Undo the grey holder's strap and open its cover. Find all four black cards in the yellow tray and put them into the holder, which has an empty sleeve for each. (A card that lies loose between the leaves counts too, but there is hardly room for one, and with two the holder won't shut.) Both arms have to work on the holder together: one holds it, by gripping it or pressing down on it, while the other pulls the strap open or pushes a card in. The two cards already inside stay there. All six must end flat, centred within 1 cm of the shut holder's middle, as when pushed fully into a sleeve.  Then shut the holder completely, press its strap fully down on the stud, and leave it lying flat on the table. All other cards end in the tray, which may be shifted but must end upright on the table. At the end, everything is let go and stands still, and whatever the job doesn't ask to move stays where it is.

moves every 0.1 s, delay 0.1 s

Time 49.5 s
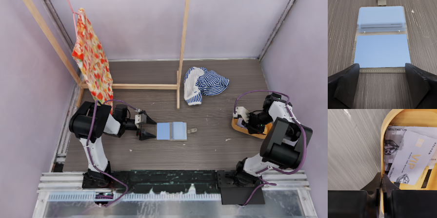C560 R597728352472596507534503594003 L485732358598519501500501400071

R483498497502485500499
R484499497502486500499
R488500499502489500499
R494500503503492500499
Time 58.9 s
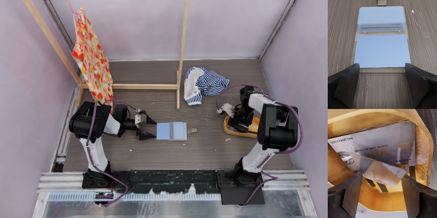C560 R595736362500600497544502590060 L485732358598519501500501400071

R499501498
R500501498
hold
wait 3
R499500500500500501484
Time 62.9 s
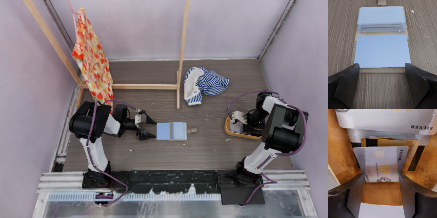C560 R608737357497600493517507598053 L485732358598519501500501400071

R509497512505499495490
R509497512505499495490
R509497512505499495490
R509497512505499495490
R509498512505499496490
R507497510505499496490
R505497507505500496490
R505497507505500495490
R503497505505500496490
R501496503504501496490
R501496503504501496490
R501496504503501496490
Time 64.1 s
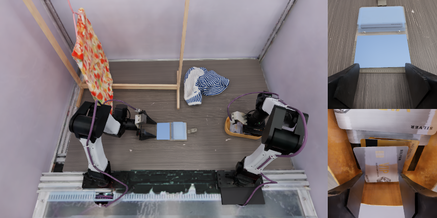C560 R608737357498600496517504598053 L485732358598519501500501400071

R503496504503501497490
R503496504502501497490
R503496504502501497490
R502496504502501497490
R503496504502501497490
R502496503502501497490
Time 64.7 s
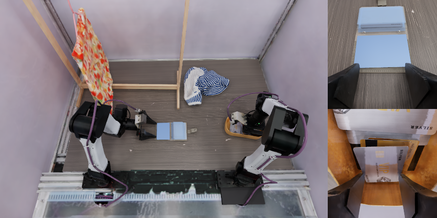C560 R608737357498600497517503598053 L485732358598519501500501400071

R502496503
R501496503
R501497503
R501497503
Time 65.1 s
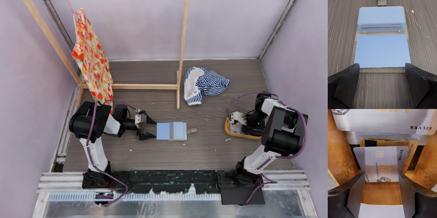C560 R608737357500600497518503598053 L485732358598519501500501400071

R501497503
R501498502
R501498502
R501499501
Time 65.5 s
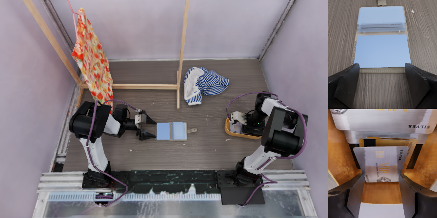C560 R608736358500600498518502598053 L485732358598519501500501400071

R501499501
R501499502
R501499501
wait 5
R501499501500500500514
R500499501500500500509
R500499502500500500507
R500499502
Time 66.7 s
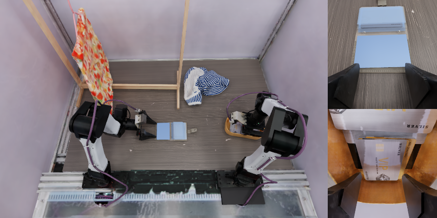C560 R608736358501600498518502598062 L485732358598519501500501400071

R501499502
hold
hold
R496501500
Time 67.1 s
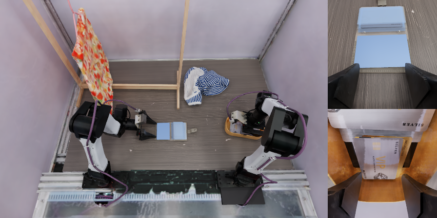C560 R609736359501600499518501598061 L485732358598519501500501400071

R493501501
R490500502
R489500503
R492500501
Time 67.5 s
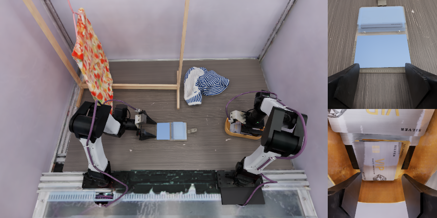C560 R607736359501600499517501599061 L485732358598519501500501400071

R495501499499502501508
R498501498499502501508
R498501497499501501507
R498501498
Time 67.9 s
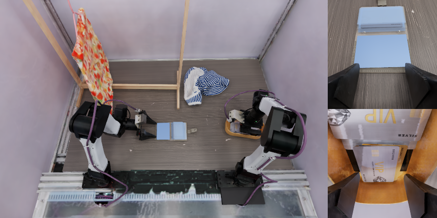C560 R606735360501600500517500599068 L485732358598519501500501400071

R498501498
R498501498
R498501498
R499501498
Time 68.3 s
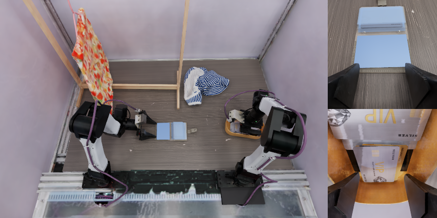C560 R606735360501600500517500598069 L485732358598519501500501400071

R499504498
R499507498
R499510498
R500512498
R499512498
R499512497
R499510497
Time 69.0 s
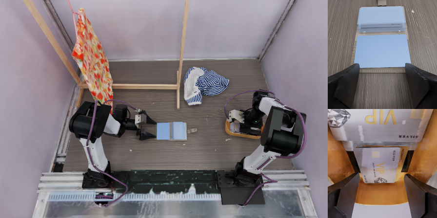C560 R606736360501600499518501598069 L485732358598519501500501400071

R499510497
R499510497
R499510496
R499509497
R500505498
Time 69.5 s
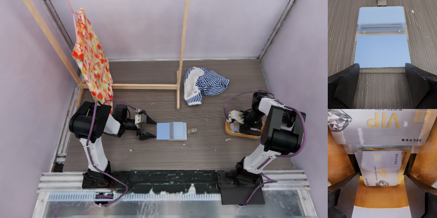C560 R606737360501600499518501598069 L485732358598519501500501400071

R499505498
R499504497
R499504497
R499504497
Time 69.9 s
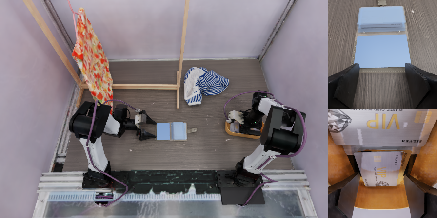C560 R606737360501600499518501598068 L485732358598519501500501400071

R499504497
R499504497
R499503497
R499503497
R499503497
R499503497
R499503497
R499502497
R499502497
R499501497
R499501497499500500476
R499501497499500500476
R499501498499500501481
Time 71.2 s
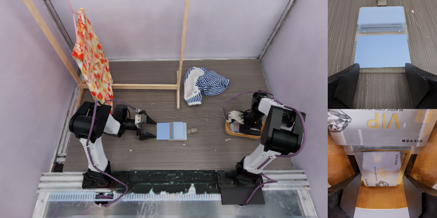C560 R606738360502600499518501598059 L485732358598519501500501400071

R498501498499500501492
R498501498499500501492
R500500500500500500492
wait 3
R500494500
R500488501
R501477501
R501467503
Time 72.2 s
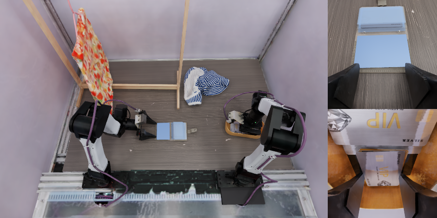C560 R606738360502600499518501598053 L485732358598519501500501400071

R501456503501501500490
R501448506503502499490
R499450504503506499490
R495457501502510500490
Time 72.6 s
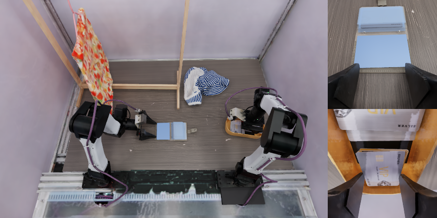C560 R606732360502600498518502598053 L485732358598519501500501400071

R492469499500516500490
R490477499500521501490
R489481501501526500490
R489485502502528500490
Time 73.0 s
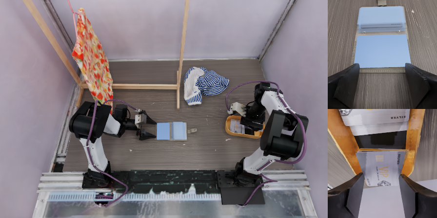C560 R605724360502600498529502596053 L485732358598519501500501400071

R488487503502530500490
R488489503502530500490
R489489505502531500490
R489489506502531500490
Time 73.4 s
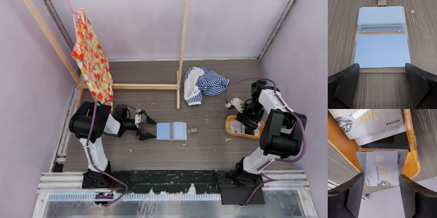C560 R601724360501600497554502584053 L485732358598519501500501400071

R489489506503531500490
R489489506503531500490
R488489506503531500490
R488489508503531500490
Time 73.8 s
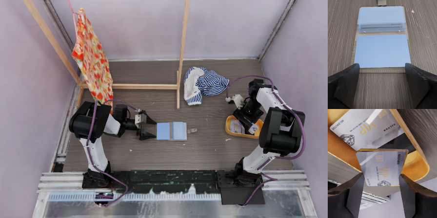C560 R598724360501600497575502566053 L485732358598519501500501400071

R488489509503531500490
R488489508503531500490
R488489508503531500490
R487489508503531500490
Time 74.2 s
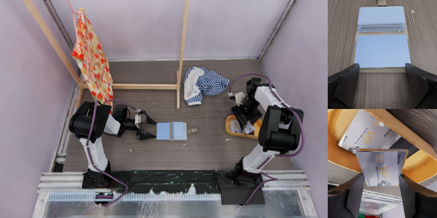C560 R594724361500600497590501543053 L485732358598519501500501400071

R487489509503531500490
R487489509503531500490
R487489509503530500490
R488489509503529500490
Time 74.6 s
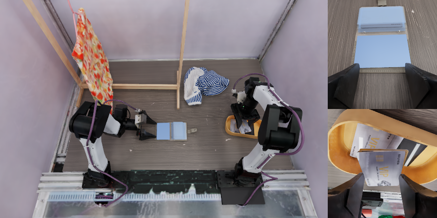C560 R591725361500600497599501516053 L485732358598519501500501400071

R491489509503522500490
R493491509503519500490
R494493509503518500490
R495493509503514500490
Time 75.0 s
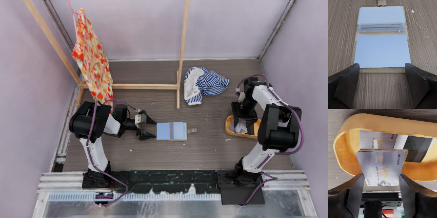C560 R588725361499600496600501495053 L485732358598519501500501400071

R496495509504511500490
R497497509504508499490
R498497508503506499490
R499497507503504499490
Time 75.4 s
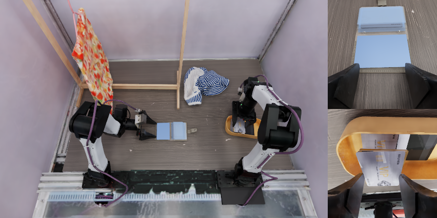C560 R587725361499600496599501485053 L485732358598519501500501400071

R500496505502502499490
R500496505
R501495505
R501495504
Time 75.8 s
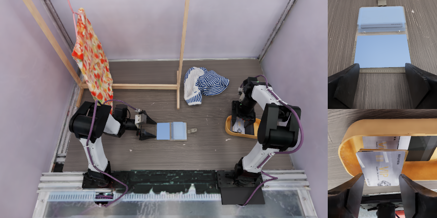C560 R587726362499600497598501483053 L485732358598519501500501400071

R501495504
R501495505
R500495504
R500495504
R500496504
R501496504
R501496503
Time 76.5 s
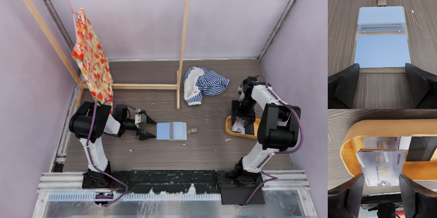C560 R586725362499600498598501482053 L485732358598519501500501400071

R501497502
hold
hold
hold
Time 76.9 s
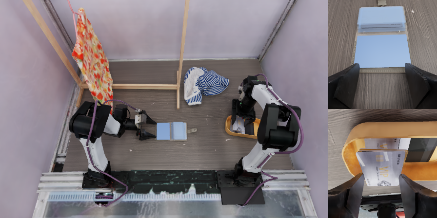C560 R586725363499600499598501482053 L485732358598519501500501400071

R500500497
R500501496500502499490
R500502495
R500504493499503498490
R500509492499503498490
R500513491498502498490
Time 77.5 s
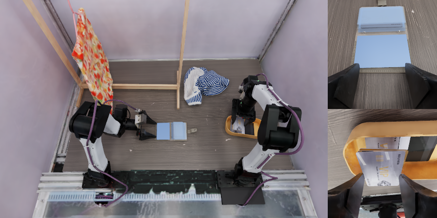C560 R586724363499600500598501481053 L485732358598519501500501400071

R501518492498501498490
R502521494
R502518496
R502519496
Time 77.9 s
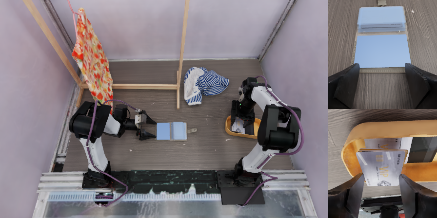C560 R586726362499600500598501480053 L485732358598519501500501400071

R502519496
R502522495497501498490
R502523493496501498490
R502523494496500498490
